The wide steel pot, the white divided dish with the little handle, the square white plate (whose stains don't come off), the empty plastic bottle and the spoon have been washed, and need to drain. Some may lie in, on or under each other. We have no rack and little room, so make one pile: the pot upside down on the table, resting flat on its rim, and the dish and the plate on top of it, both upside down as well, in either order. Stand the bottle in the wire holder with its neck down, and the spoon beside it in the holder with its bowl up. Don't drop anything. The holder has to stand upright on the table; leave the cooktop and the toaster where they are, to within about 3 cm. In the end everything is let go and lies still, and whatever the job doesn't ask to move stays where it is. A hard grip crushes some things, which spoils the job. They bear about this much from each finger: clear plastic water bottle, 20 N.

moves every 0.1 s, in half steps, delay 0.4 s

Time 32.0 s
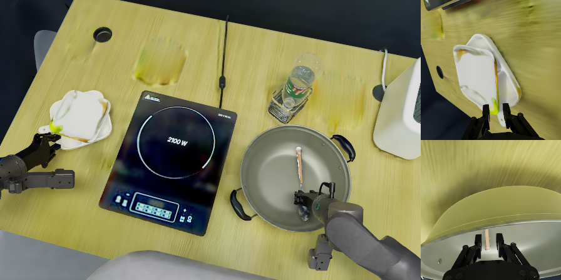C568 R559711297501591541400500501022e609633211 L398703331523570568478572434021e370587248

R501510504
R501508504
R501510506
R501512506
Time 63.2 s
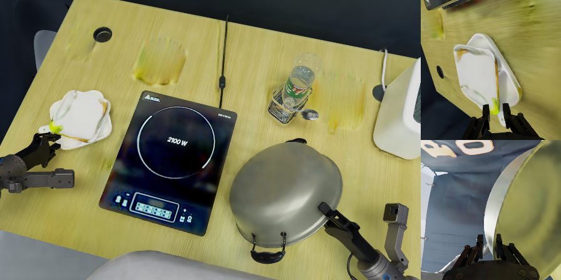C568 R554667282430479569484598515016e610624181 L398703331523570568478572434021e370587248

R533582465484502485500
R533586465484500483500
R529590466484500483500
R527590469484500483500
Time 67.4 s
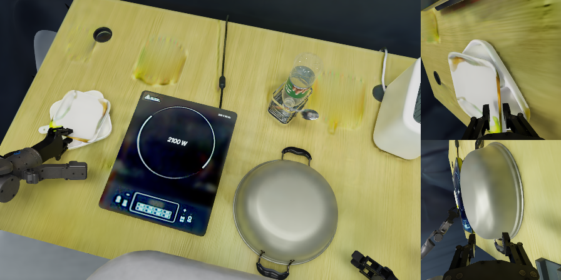C568 R579696258434538565528593475041e620595188 L402711339524569569478573435021e371597253

R500488492
R501490494
R501488494
R501488496
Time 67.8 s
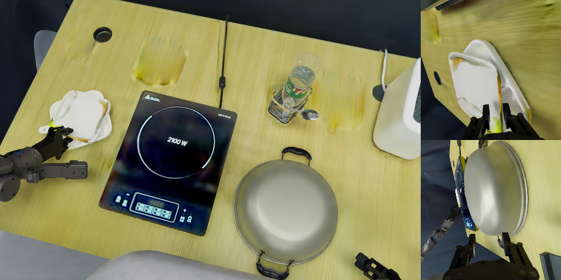C568 R580692257434538565528593475041e621589195 L402711339524569569478573435021e371598253

R501488496
R500492500
R498496500
hold
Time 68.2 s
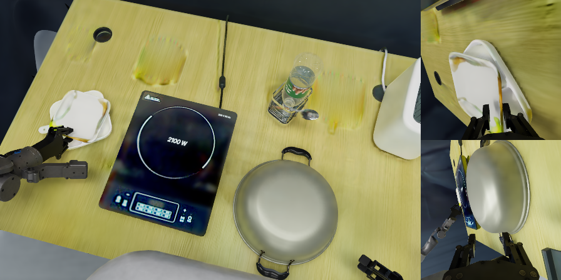C568 R580690255434538564528592474041e621586199 L402711339524569569478573435021e371598253

hold
hold
hold
hold
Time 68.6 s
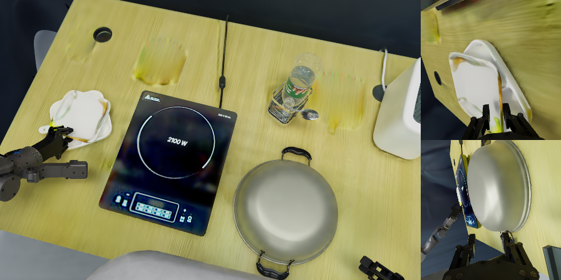C568 R580689255433538564528593474041e621585201 L402711339524569569478573435021e371598253

hold
L500504500502500500494
L500508500502500500494
L500510498500500500491
L500512498498500500494
L500512498500500500493
L500510498
L499508496498500500493
L500504498
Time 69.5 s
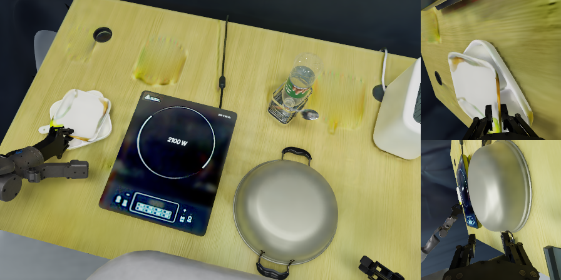C568 R580689255433538564528593474041e621585201 L402712340524568569478573436012e371599254

L501502498
L501502496
L501504496
L499488496
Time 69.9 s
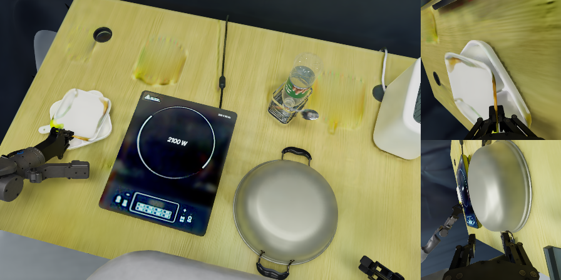C568 R580689255433538564528593474041e621585201 L402713340524568569478573436004e371600254

L500472498
L500446500
L503428505
L517430510499498496498
L530440511494494493498
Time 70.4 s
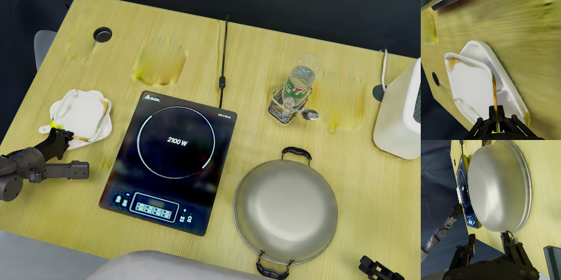C568 R580689255433538564528593474041e621585201 L401712339523569568477572434004e371597253

L547450517487492491498
L558460519483490490498
L562466520487492489498
L556470517489494490498
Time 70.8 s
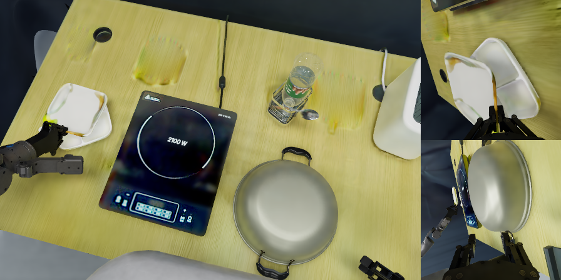C568 R580689255433538564528593474041e621585201 L404700339523571566481570431004e370591249

L544478512492494492498
L526482512497496495498
L522486507497498497498
L522486507497498497498
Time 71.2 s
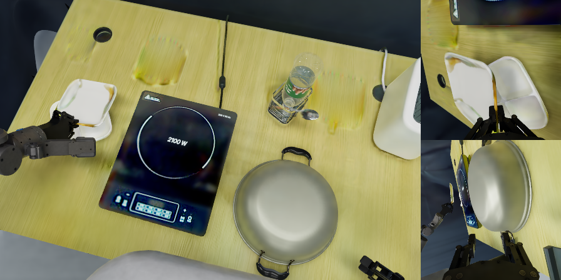C568 R580689255433538564528593474041e621585201 L414695341523578558489561422004e370590249

L525486508497498495498
L518488508
L516490506499498496498
L516492504497498497498
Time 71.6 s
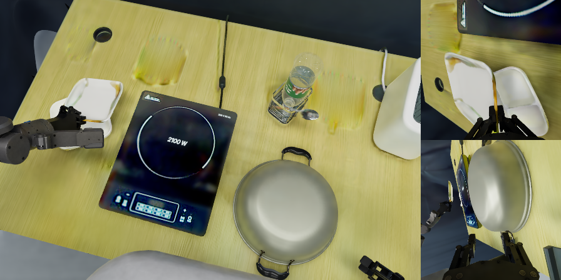C568 R580689255433538564528593474041e621585201 L418693342524579556493559420004e370591250

L516490504
L516488506499498496498
L514490505
L510492506
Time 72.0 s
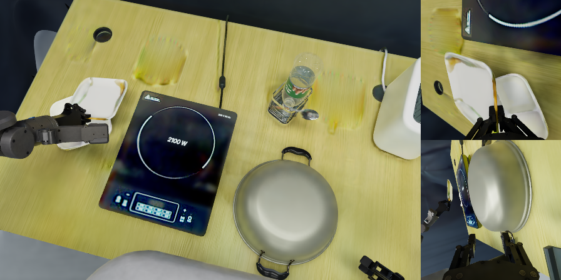C568 R580689255433538564528593474041e621585201 L421692343524580554495557418004e370592250

L505496503
L505496503
L503496503
L503496503
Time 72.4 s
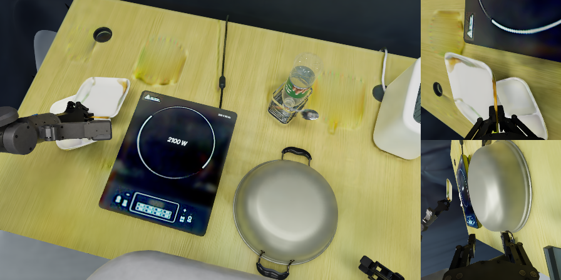C568 R580689255433538564528593474041e621585201 L423691343525581553497556417004e370593251

L502496501
hold
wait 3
L525492510491496496498
L552484518484492492498
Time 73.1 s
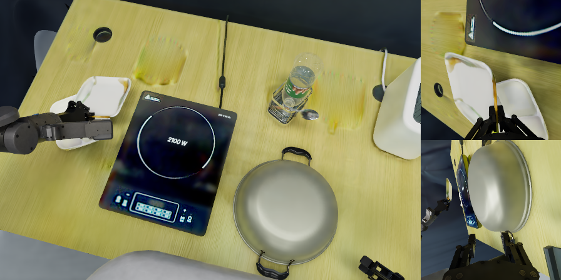C568 R580689255433538564528593474041e621585201 L423691344525581553497556417004e371594252

L568474527485490489498
L565474523485490489498
L565474521485490489498
L565474521483490488498
L566472519482490486498
L564470519482488486498
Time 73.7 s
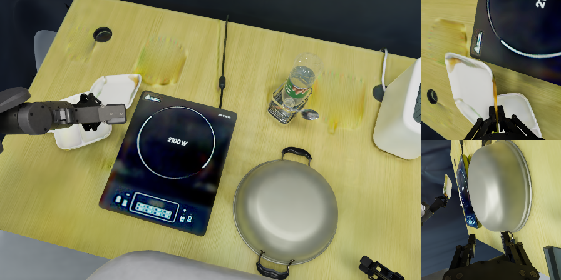C568 R580689255433538564528593474041e621585201 L433688346527585546505546411004e372599257

L565472515482488484498
L567472512481486482498
L564470507481486482498
L565470503481488480498
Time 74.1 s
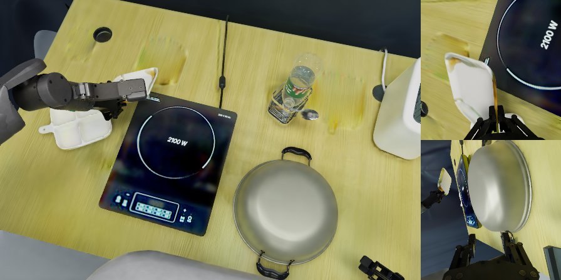C568 R580689255433538564528593474041e621585201 L448682350532588535518531406004e377607266

L563470497480486478498e526534522
L562470493480486476498e525534519
L564472484479488472498
L559474481477486473498
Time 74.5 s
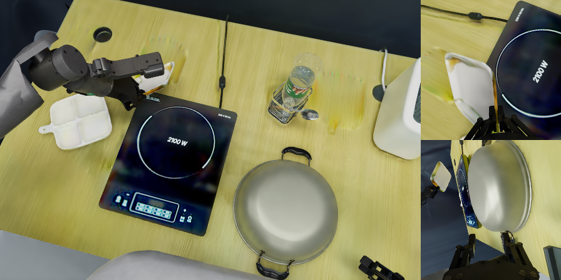C568 R580689255433538564528593474041e621585201 L461676351541588526530514406004e383613273

L554476476476486471498
L553476473478488470498
L547480466478490470498
L546482460478492470498
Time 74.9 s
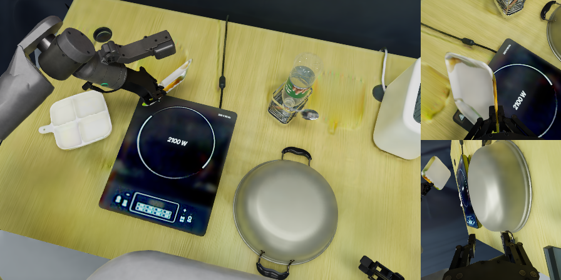C568 R580689255433538564528593474041e621585201 L473671348553583518539495408004e386618276

L544484454478492470498
L546486452476492471498e490512478
L545490448476494471498e488506478
L538494445477496473498
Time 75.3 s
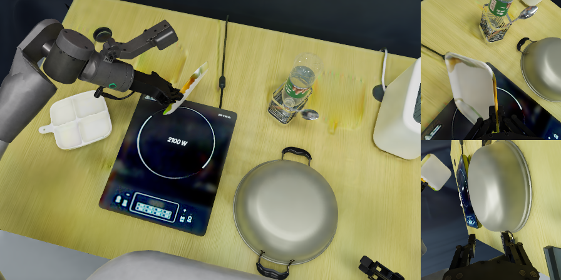C568 R580689255433538564528593474041e621585201 L485664342571570510543469415004e388624274

L541496441475496473498
L541496442477496473498
L545498440477498473498
L545502440475498473498
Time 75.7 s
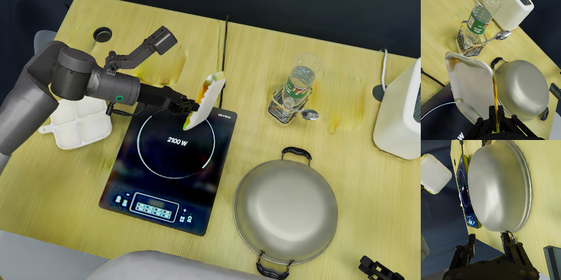C568 R580689255433538564528593474041e621585201 L493661333583556505539449423004e387627270

L545504442473498476498
L545504442472500478498
L548504443474500480498
L550508444474500480498
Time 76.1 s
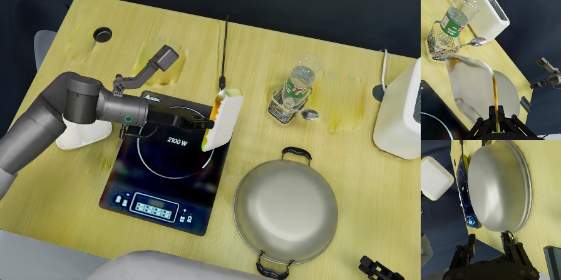C568 R580689255433538564528593474041e621585201 L502660322592538500529430435004e387632265

L552512442472500480498
L553512446471500482498
L554514450471500484498
L554514452471500484498
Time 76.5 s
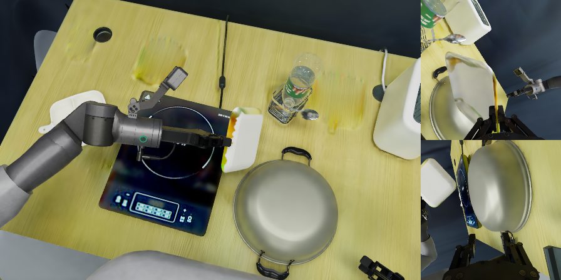C568 R580689255433538564528593474041e621585201 L511660312597523496518416449004e389639261

L556518453470502487498
L557518455470502489498
L555516462475500490498
L546514468477500491498
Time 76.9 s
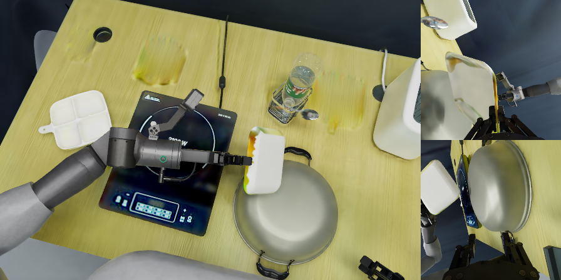C568 R580689255433538564528593474041e621585201 L523662301599508493506405468004e396647257

L537512474482500494498
L522508482489500497498e521518485
L519504485491500496498e519516485
L519504487491500496498
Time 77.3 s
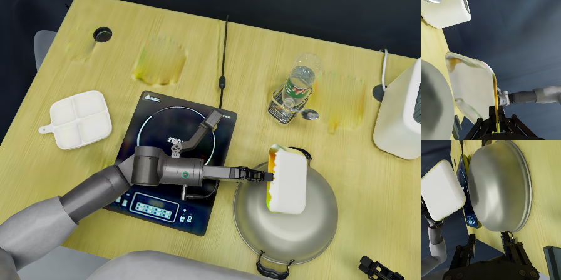C568 R580689255433538564528593474041e621585201 L534665294600500492499401486004e403654254

L519506487491500498498
L516506488491500498498
L514504488493500498498
L512504489493502498498
